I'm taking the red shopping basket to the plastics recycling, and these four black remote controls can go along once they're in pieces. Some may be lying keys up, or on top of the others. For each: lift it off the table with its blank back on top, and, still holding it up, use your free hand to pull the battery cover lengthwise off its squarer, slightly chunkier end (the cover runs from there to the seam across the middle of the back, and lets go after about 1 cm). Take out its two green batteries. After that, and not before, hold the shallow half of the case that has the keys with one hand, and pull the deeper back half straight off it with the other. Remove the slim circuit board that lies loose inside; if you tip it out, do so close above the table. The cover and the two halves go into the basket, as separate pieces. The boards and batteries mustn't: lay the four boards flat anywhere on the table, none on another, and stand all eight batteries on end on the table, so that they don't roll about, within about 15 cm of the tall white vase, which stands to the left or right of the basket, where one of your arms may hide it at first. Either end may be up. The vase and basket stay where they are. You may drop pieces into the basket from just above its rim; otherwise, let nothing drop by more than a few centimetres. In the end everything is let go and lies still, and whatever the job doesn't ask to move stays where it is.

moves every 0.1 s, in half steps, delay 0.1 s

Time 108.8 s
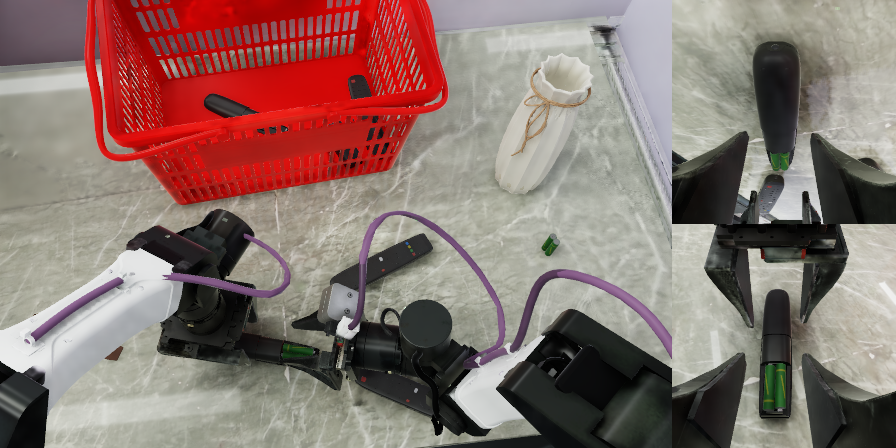C564 R486705306403515519519500598046 L471714309500600499519501598054

L502526500500498500492
L502536500
L500540498
L498538496
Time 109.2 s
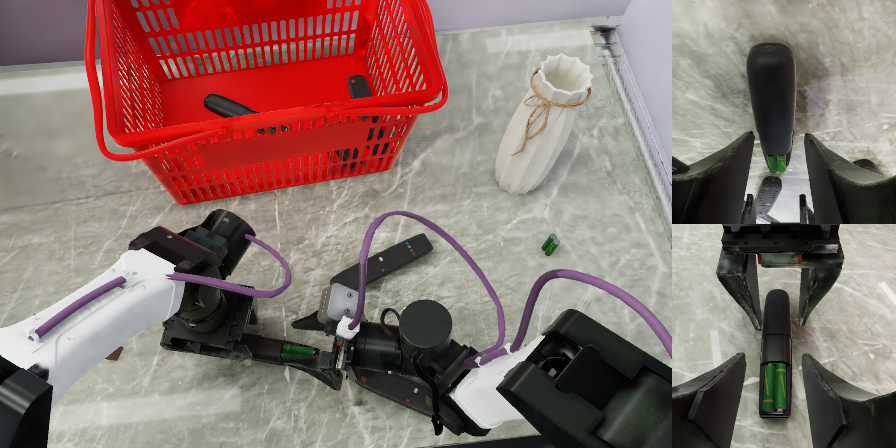C564 R486705306403515519519500598046 L471716310500600500519500598045

L500528496
L500520496
L498516494
L496516492
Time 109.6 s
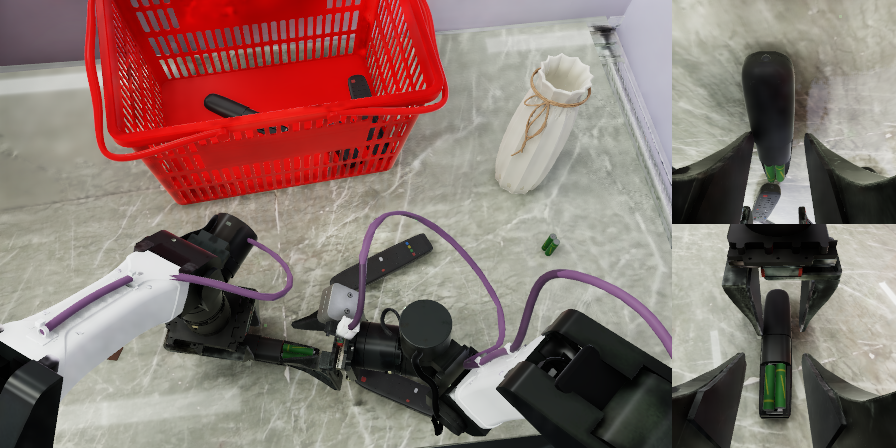C564 R486705306403515519519500598046 L472718310501600500519500598045

L496516492
L496516492
L496514494
L498508496
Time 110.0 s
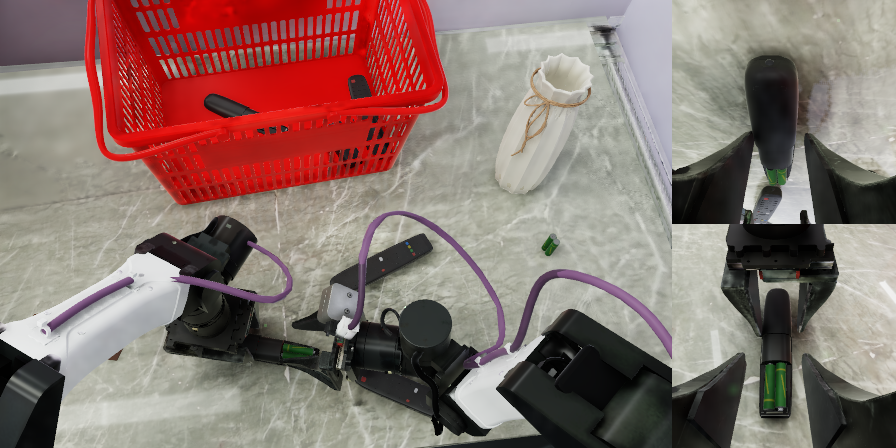C564 R486705306403515519519500598046 L471719309500600499518501598045

hold
hold
hold
hold
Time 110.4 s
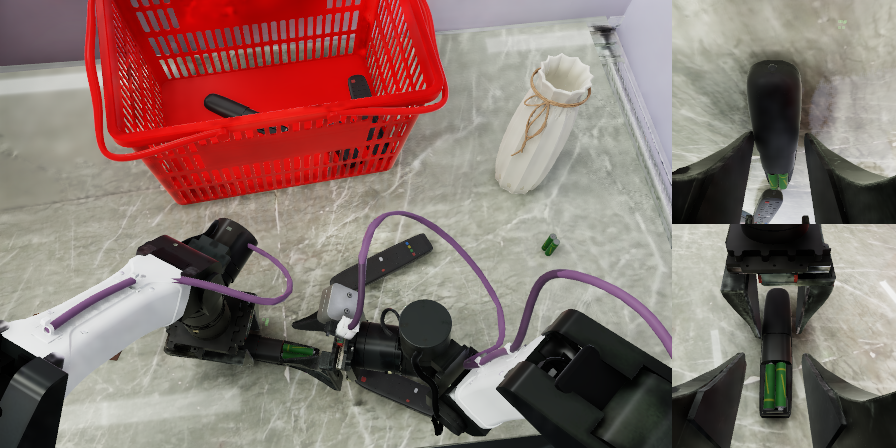C564 R486705306403515519519500598046 L471720309500600499518501598045

hold
L500500500500500500460
L500500500500500500460
L500500500500500500468
L500500500500500500469
